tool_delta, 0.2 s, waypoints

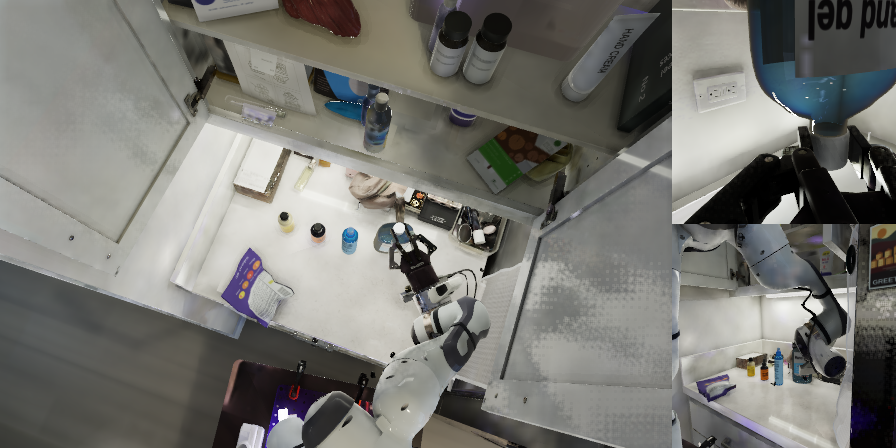R 167 1186 352, -39 -5 92, -92 4 -39, 30. Camera 1433, 0 95 30, 100 0 0

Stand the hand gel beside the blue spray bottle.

R522524487499500504470
